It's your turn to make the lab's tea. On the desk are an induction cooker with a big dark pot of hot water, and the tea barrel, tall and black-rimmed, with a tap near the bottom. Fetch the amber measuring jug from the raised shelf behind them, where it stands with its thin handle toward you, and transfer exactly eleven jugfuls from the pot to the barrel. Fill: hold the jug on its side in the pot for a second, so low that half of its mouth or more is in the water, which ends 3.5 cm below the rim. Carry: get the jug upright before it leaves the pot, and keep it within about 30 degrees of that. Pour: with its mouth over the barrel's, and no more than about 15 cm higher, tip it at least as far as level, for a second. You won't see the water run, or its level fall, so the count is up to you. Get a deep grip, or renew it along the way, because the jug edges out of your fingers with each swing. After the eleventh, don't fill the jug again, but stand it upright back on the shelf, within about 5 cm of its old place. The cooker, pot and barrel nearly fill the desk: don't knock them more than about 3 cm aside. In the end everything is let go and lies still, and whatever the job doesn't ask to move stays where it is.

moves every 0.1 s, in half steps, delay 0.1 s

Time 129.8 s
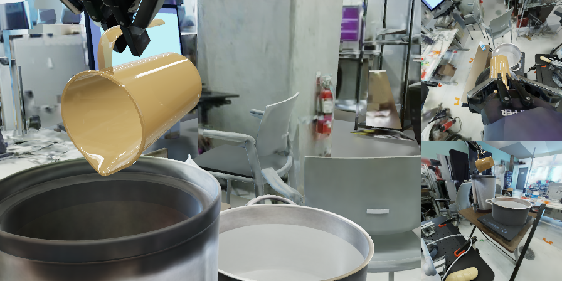C515 R482507365518574565589516457016e588466317

R490496517498506500490
R489496513
R489492509
R491486507
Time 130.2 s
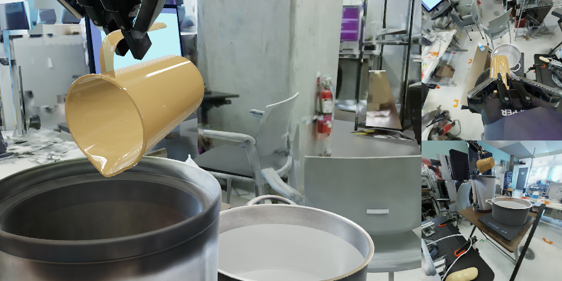C515 R481509367520574564588515455016e586468317

R495484506
R500486504
R502490502
hold
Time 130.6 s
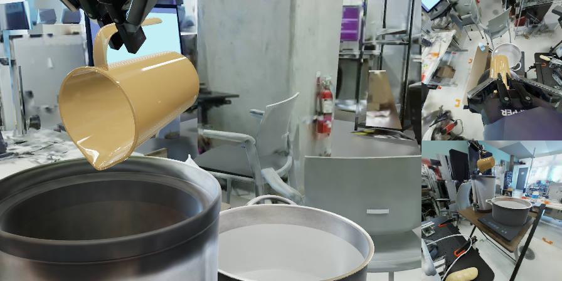C515 R480507367520574564587516454016e585469317

hold
hold
hold
R520494522498508500490
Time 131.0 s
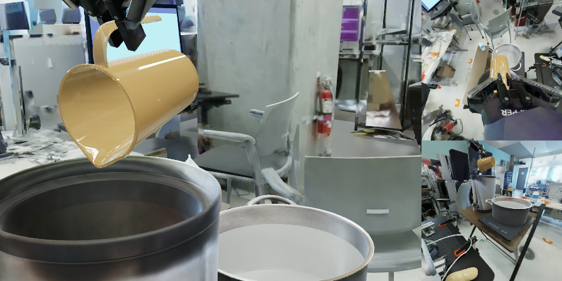C515 R480507367520575564588516454016e585469317

R538488546496518500490
R552482567494528503490
R539486552494522503490
R539494552489522505490
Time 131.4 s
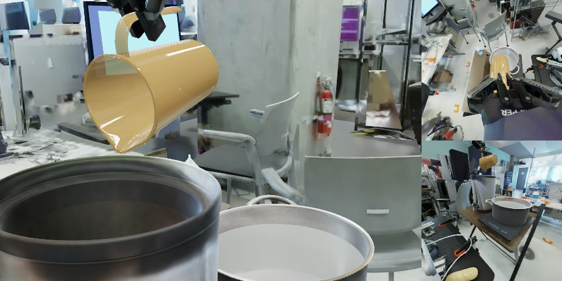C515 R487504376526574562583516446016e585469318

R543502552489524507490
R550506563487528507490
R538508548489522507490
R540514550489522507490
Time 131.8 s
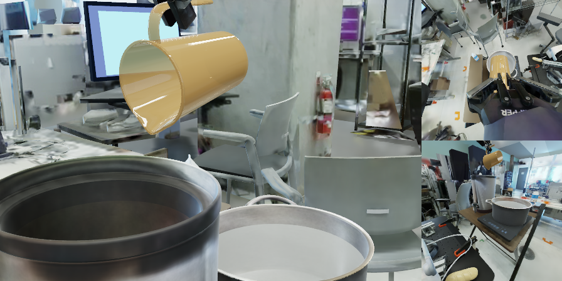C515 R494502385532576557576515437016e586469321

R542520550489522507490
R551522559489524507490
R538520544491520507490
R540524546491522507490
